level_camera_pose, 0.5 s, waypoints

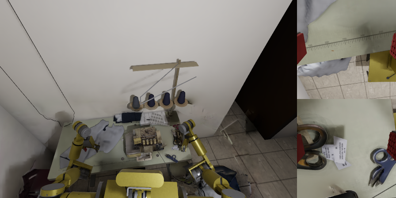R 298 1216 601, -1 100 -1, -18 -1 -98, 83. L -454 1129 520, -1 100 -2, 100 1 -6, 83. Camera 1294, 0 72 70, 100 0 0
R575804400499600499482499402083 L387782380499600498600501494083

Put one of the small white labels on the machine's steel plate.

R570808403500600500457500410083
